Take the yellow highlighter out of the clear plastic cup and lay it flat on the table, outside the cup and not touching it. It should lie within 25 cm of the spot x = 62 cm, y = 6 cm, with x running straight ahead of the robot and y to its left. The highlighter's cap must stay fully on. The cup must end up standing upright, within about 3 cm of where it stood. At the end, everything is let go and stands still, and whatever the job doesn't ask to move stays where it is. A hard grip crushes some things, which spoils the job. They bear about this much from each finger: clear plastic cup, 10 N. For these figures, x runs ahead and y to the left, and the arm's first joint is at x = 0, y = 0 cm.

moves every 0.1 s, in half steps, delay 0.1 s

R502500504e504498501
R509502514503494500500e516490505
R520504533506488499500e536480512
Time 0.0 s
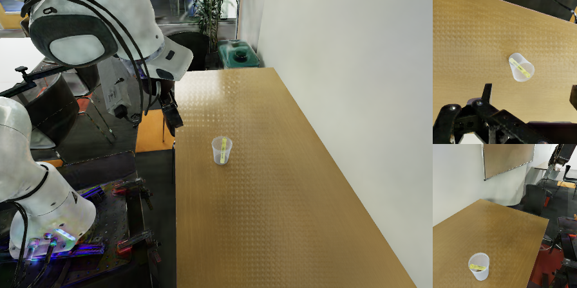C546 R470591370512595530462477589088e353507308

R535506556510478497500e562466521
R551510578514472495500e589454534
R568518596515466494500e617446547
R581532608513464492500e638444563
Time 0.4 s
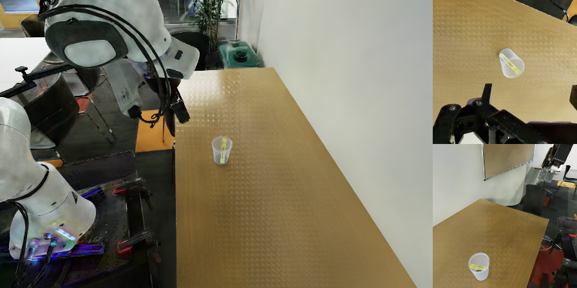C546 R474592379511592537451473583088e361503311

R593548617512462491500e659448578
R599566624511462488500e671456595
R604586625508462486500e680470610
R605606623505462484500e682488621
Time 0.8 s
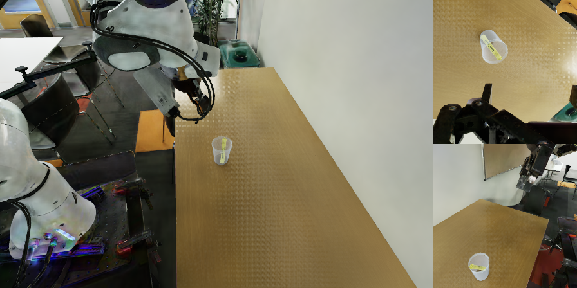C546 R485600396509589545435471570088e380498320

R603626617502464481500e679506631
R597644607497466480500e671526638
R587658595494468478500e662544641
R575668581490470477500e647560637
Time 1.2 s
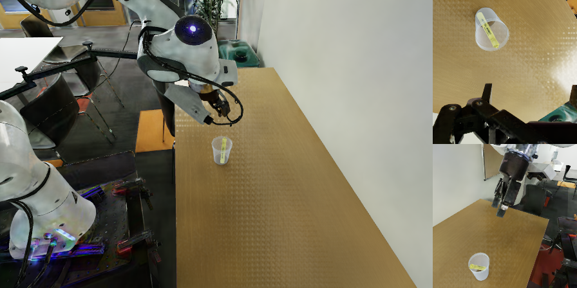C546 R496619411509588547422477558088e402499338

R564672565487472478500e629572634
R553668549483476480500e610580627
R543658532480478480500e593582617
R537642520482480481500e575580601
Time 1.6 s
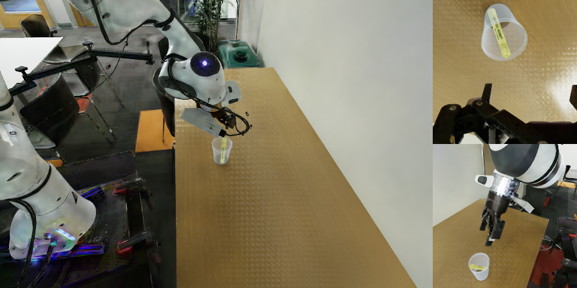C546 R501645419511591541413489549088e419507355

R529620512483482482500e557574585
R525594506486486485500e541560566
R522562504491490488500e526544545
R522530504496494492500e515526526
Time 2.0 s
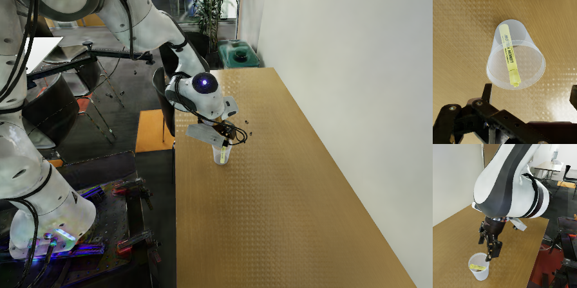C546 R501662419513593534410497543088e427516365

R520508503498496493500
R520496503500498493500
R516492502
R513494500
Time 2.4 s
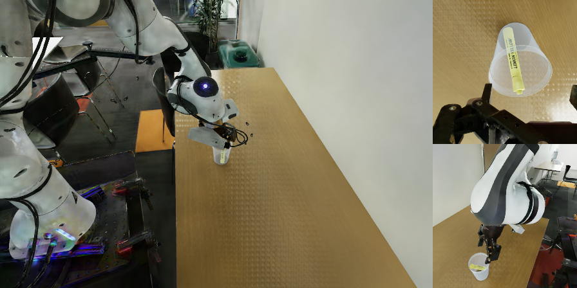C546 R503663420514593534409498542088e428518368

R510496500
R509496502
R507498500
hold
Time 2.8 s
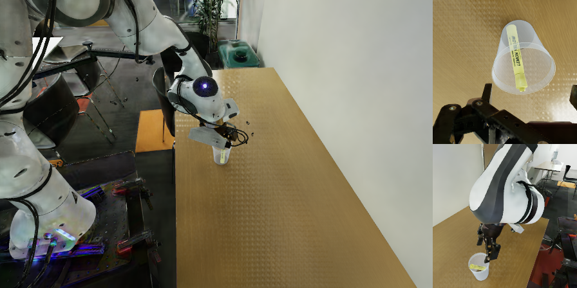C546 R504663420515593534409500541088e428518368

hold
hold
hold
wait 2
R504510511499502502460
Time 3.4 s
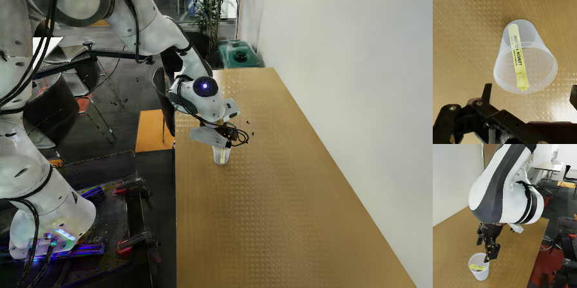C546 R504663420516593534409500541088e428519368

R509520522499502502460
R511534528499504502460
R513544530500506503460
R512552527500506503467
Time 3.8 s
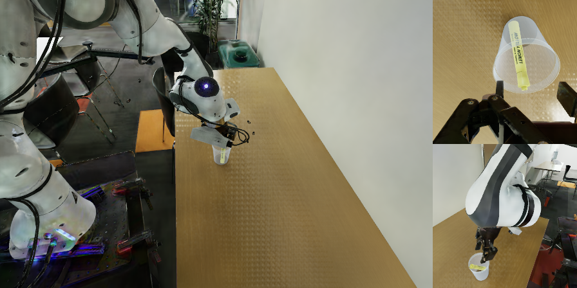C546 R505666423516593534409501541055e430522371

R512554524502506501477
R510540520502504501487
R508534519
R510528517
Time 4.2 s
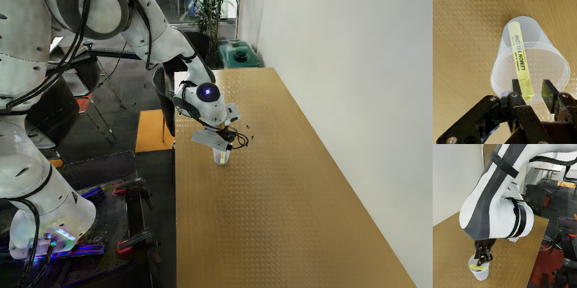C546 R506673425516593533410500543032e433527374

R511526516
R509524514
R506522512
R506520512
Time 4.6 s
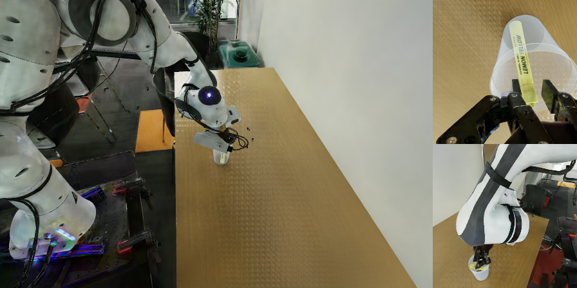C546 R507677427516593533410500543032e434530376

R504518511
R506518512
R506514509
R504508508
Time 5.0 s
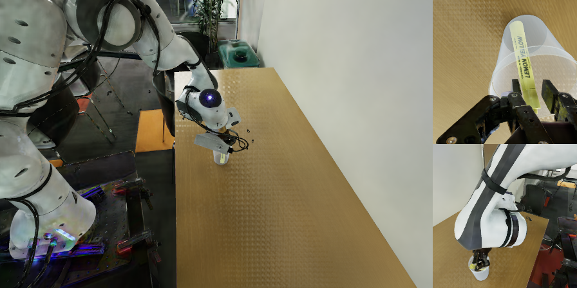C546 R508679428516593533410500543032e436533377

R504504505
R501500506
R499498504
R499498504
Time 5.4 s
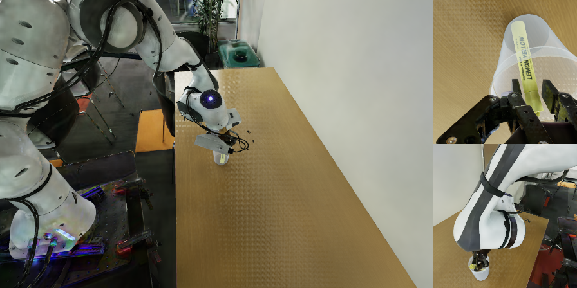C546 R508680428516593533410500543032e436534377

hold
hold
hold
R498498499500500500469
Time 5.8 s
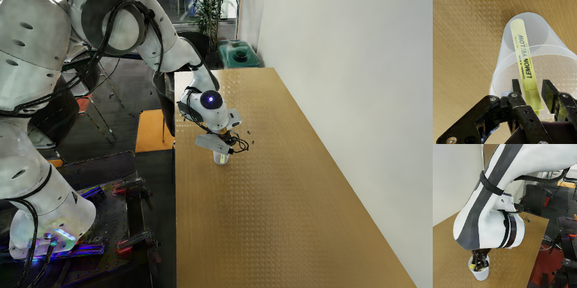C546 R508680428516593534410499543032e437534376

R497498500500500500469
R497498500500500500471
R497498500500500500481
R498488499500500500484
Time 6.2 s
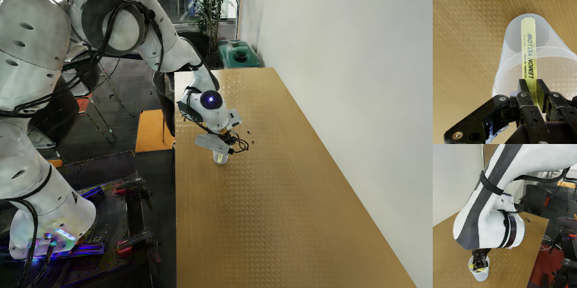C546 R508680429516593534410499543016e437533376

R498478499500500500484
R498442499500500500484
R498406499
R494370495
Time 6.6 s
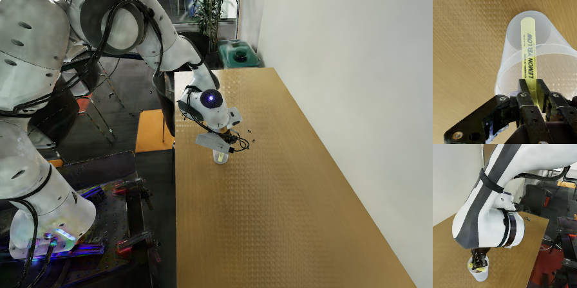C546 R510676429518592534410501543016e435530375

R480348493
R470346487498500506490
R463354482498502509490
R458402479497502510490
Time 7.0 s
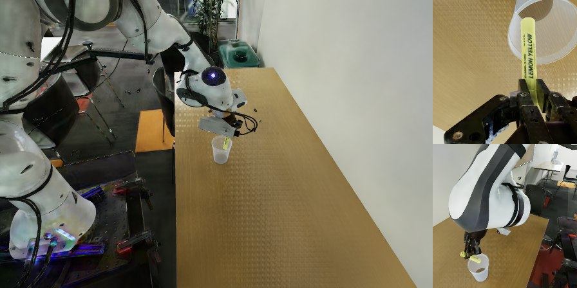C546 R513654431520592535410503542016e427521372

R460448477497502510490
R464484475496502509490
R470502477496502509490
R474504481496500509490
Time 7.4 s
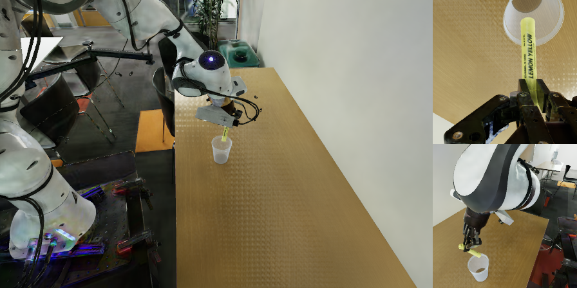C546 R511648430519592535410502543016e422515368

R478500486497500508490
R484496491498500506490
R488492496
R492492497
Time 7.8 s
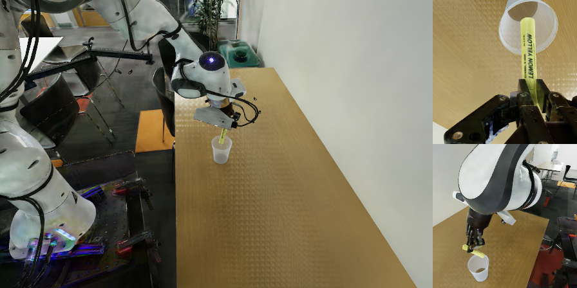C546 R509648428516593534410500543016e421514368

R496496499
hold
hold
hold
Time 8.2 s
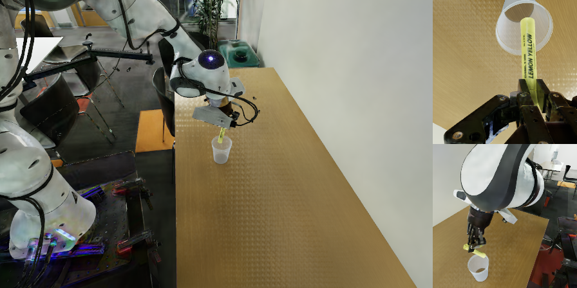C546 R508647428515593534410499543016e420514367

hold
R503502502
R503502502
R503502502
R503502502
R503502502
R503502502
R511502476489502504490
R518504449480504510490
R526510425472506517490
R529516414468508519490
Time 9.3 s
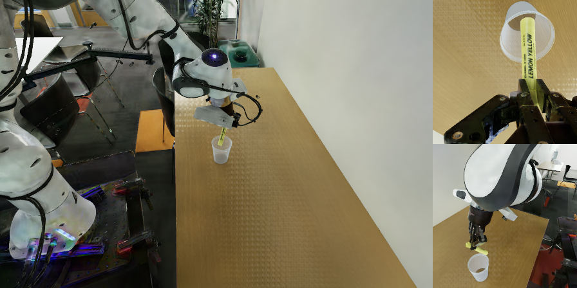C546 R509648422511596526410499543016e420514367

R529516427474508515490
R531526431471508516490
R532536434468508516490
R532538444469506514490
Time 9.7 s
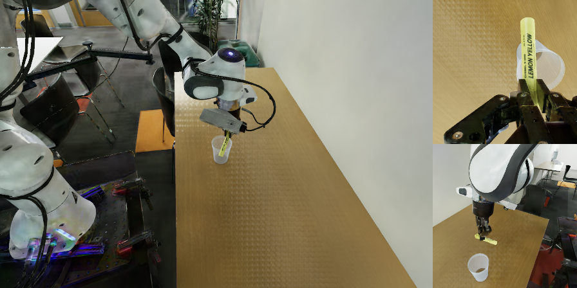C546 R511650408502599511412496547016e422515368

R535546444469506514490
R536554442466506515490
R535550449470506513490
R538558449469506514490
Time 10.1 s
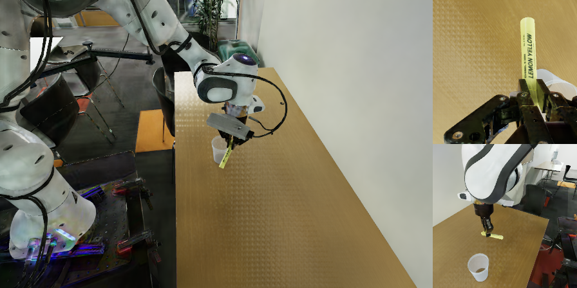C546 R514656398493600496413496550016e426521373

R537564448468506516490
R538562453469506514490
R538570453468506516490
R536576455467506518490
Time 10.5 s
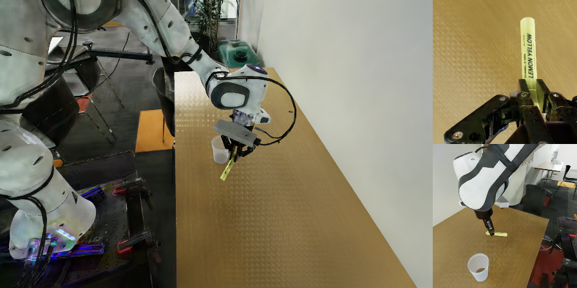C546 R516664388484597481415496553016e431530379

R536572462469506514490
R536580465469504514490
R534586465468504516490
R530580473471504516490
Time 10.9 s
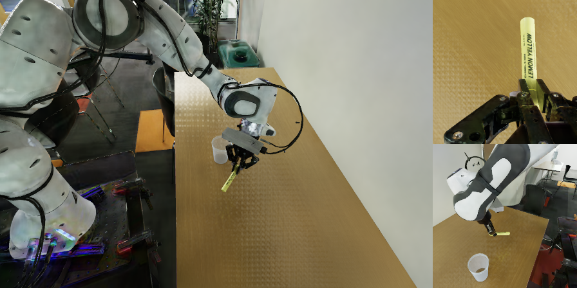C546 R518673381474591467417497556016e438544383

R530588477468504516490
R529590482470504517490
R527588488472504514490
R524574498482502511490
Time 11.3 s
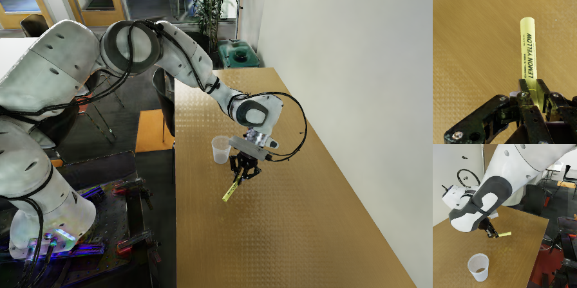C546 R520683375466582454419499559016e444559384

R519568504490502507490
R516558509495502504490
R512552511
R508546513
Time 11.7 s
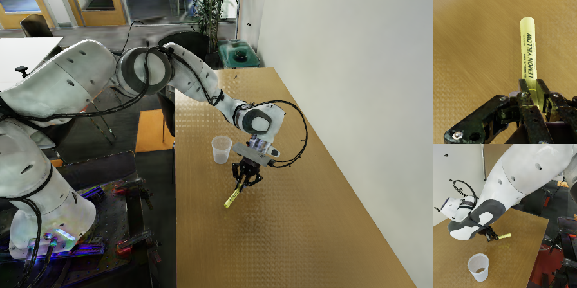C546 R522690373464578449419501559016e448571383

R505542514
R502538514
R500536513
R500536513
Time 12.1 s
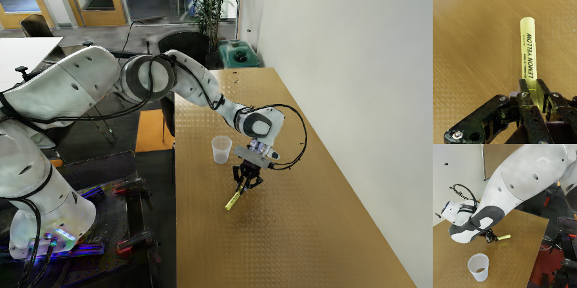C546 R523693373464578448419502559016e449575382

R498536513
R498534513
R496530515
R498524516
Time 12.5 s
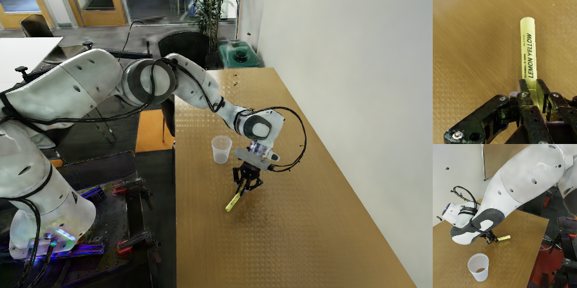C546 R523696372464578448419502559016e450577382

R498522516
R497520518
R498518513
R498512509
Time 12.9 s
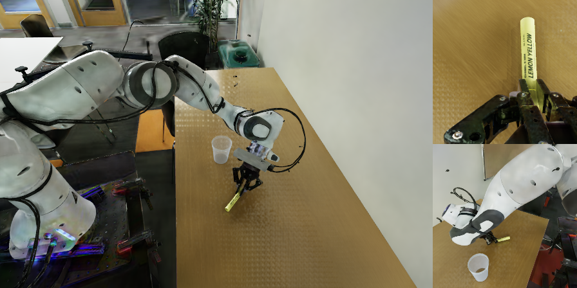C546 R522697374464578449419501559016e450578381

R499506504
hold
hold
hold
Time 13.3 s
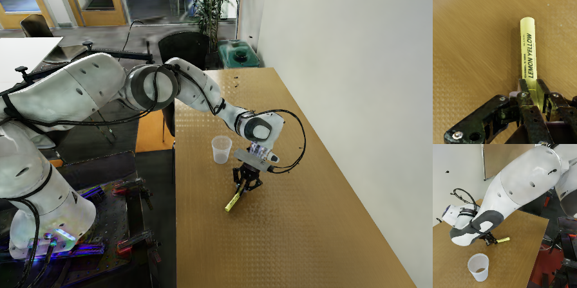C546 R523698374463578450420500559016e451579381

R497500500499500502540
R499498502499500502540
R502482507500500500540
R508468509500500500540
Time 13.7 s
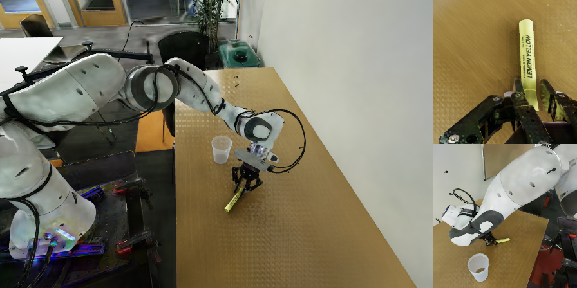C546 R522698375463578450420500559035e451579381

R514430518500500500540
R521394526500500500540
R524376528500500500534
R522374527500500500525
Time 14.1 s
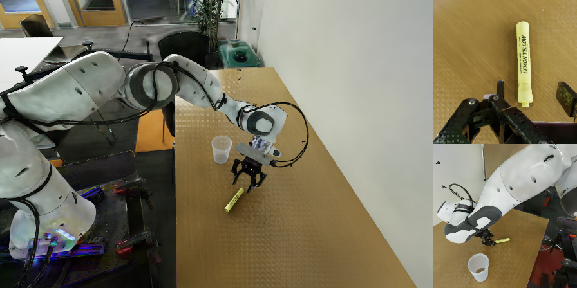C546 R525688379462578450420500560073e451576380

R514410515500498500515
R506448502497496500506
R499476492
R495490486494496501500
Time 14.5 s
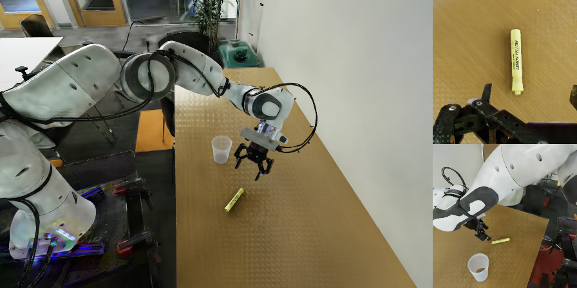C546 R527678382462579452421499561088e451572380

R498492486494496501500
R498492486494496501500
R498494489
R498494493
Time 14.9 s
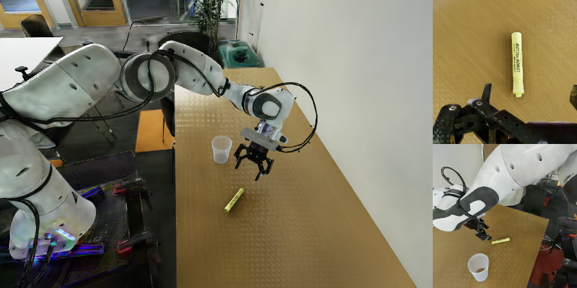C546 R527677381462578451420500561088e451572380

R496496495
R498496496
R497498498
hold
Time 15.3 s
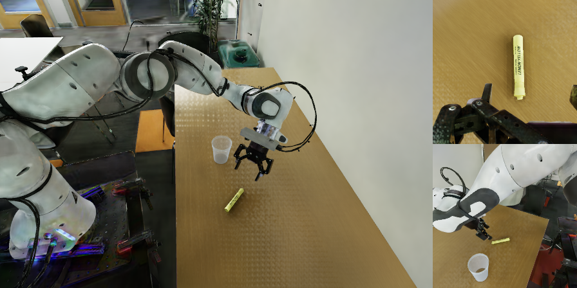C546 R527677381463577449420501560088e451571381

hold
hold
hold
hold
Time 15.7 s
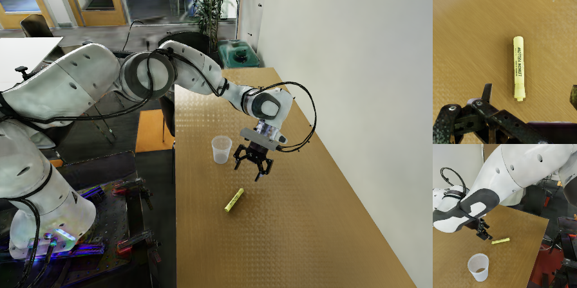C546 R527677380462577449420500560088e450571381

hold
hold
hold
hold
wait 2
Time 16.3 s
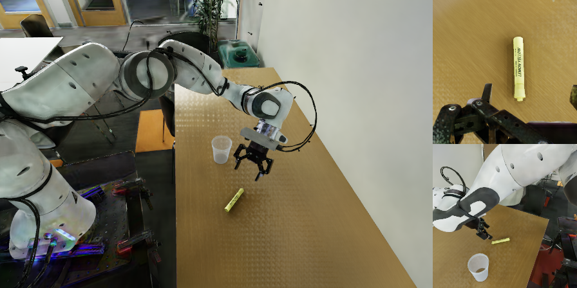C546 R527677380462577449420500560088e450571381

R500502503
R502502501
R502502501
hold
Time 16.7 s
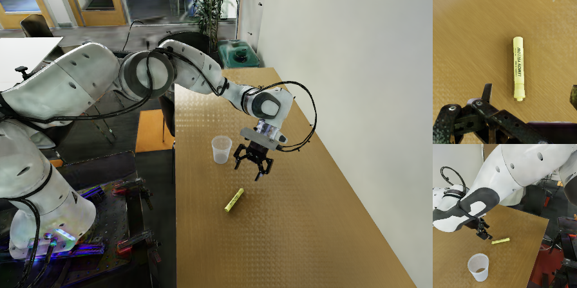C546 R527677380462578449420500560088e450571381

hold
hold
hold
hold
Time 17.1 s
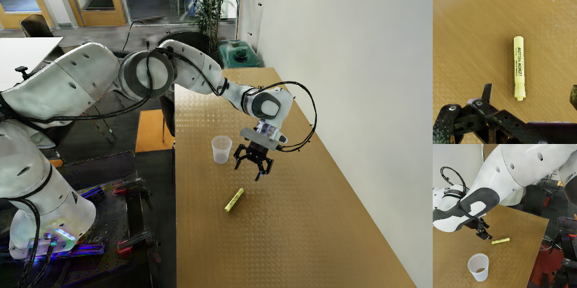C546 R527677380463578449420500560088e450571381

hold
hold
hold
hold
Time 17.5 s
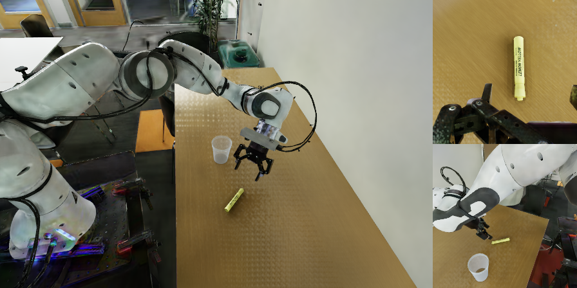C546 R527677380463578449420500560088e450571381

done
